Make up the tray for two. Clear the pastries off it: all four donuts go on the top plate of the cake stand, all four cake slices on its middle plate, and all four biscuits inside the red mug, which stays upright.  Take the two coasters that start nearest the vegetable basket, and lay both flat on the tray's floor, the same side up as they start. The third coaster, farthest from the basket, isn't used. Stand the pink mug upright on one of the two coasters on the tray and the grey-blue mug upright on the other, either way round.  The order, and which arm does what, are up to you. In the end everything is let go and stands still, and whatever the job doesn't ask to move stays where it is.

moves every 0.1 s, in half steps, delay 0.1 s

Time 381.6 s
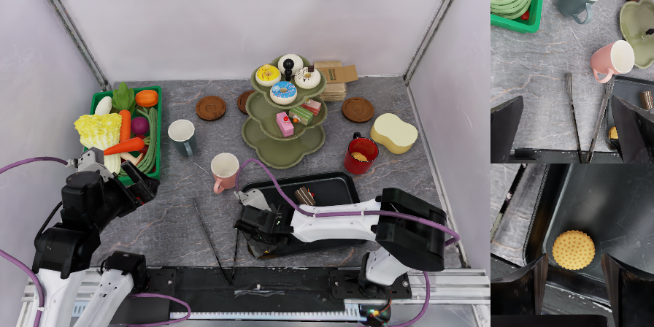C560 R504730322478591535584499554057 L429679339508555583587456521092

R494510500
R496510500
R496514500
R498516500
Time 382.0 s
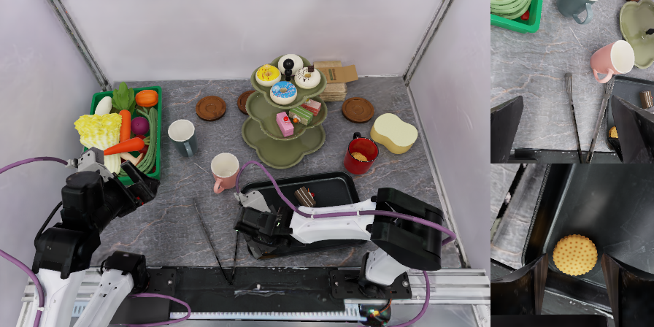C560 R504732322477591536584500554057 L429679339508555583587456521092

R498512500
R498506500
R502506500
R502506498
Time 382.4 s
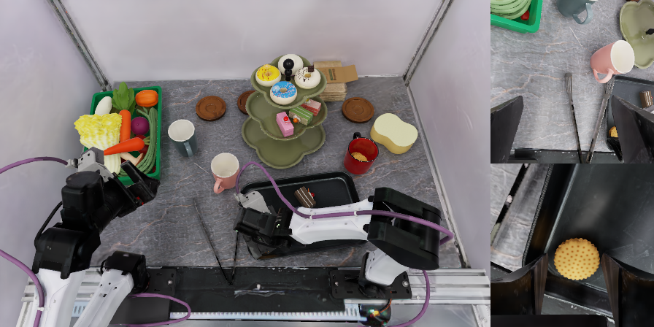C560 R503732323476590536584500554057 L429679339508555583587456521092

R502506498
R502506498
R502506498
R502506498
R502506498
R502506498
R502506498
R502506498
R502506498
R502506498498500498472
R502506498498500498472
R504506496496500498479
